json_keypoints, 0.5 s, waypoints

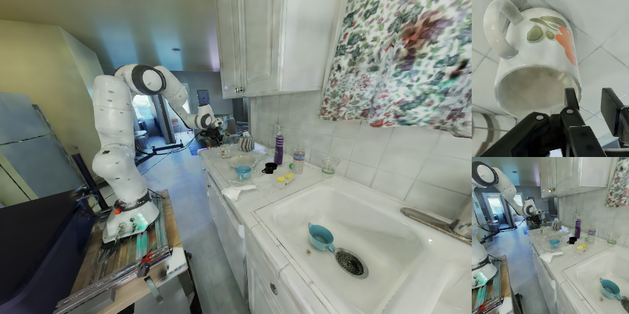R 600 308 338, 35 22 -91, -54 84 -1, 26. Camera 154 -693 656, 47 79 -39, 84 -54 -6
{"arm": {"points": [557.7, 281.4, 446.9, 612.5, 288.9, 337.9, 587.7, 327.4, 337.7]}}

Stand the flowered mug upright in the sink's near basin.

{"arm": {"points": [575.5, 290.4, 405.1, 631.5, 298.7, 296.7, 606.7, 337.7, 296.8]}}
